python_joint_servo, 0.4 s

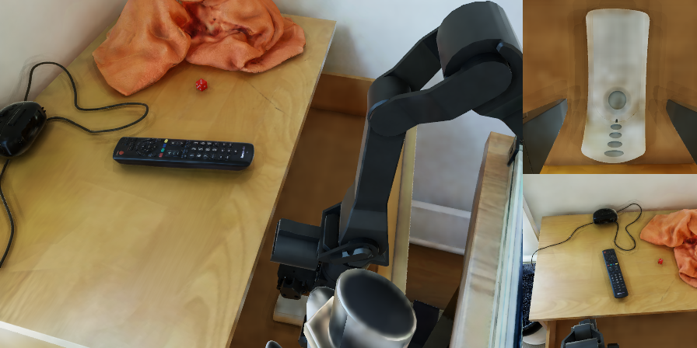R joints 15 139 48 9 1 6, 290 75 -185, 12 1 -99, 15 -99 1, 86. Camera 236 430 503, 29 -62 -73, -91 -42 0
arm.servo_j([0.267, 2.434, 0.831, 0.150, 0.024, 0.111])
arm.gripper.move(0.086)

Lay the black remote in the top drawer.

arm.servo_j([0.270, 2.235, 0.714, 0.142, 0.027, 0.113])
